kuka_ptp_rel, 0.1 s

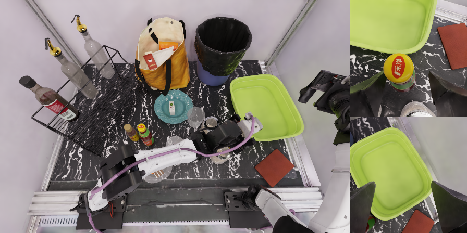R joints -32 68 78 -38 -9 -4, 311 -468 336, 83 -33 -44, -37 -93 0, 86. L joints -67 126 96 6 0 0, 243 -274 149, 35 -85 -38, -92 -38 0, 68. Camera 28 -13 780, 43 1 -90, -1 -100 -2

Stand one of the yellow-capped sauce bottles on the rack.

L: PTP_REL {A1 -0.04, A2 -0.05, A3 -0.18, A4 0.34, A5 -0.05, A6 -0.02}
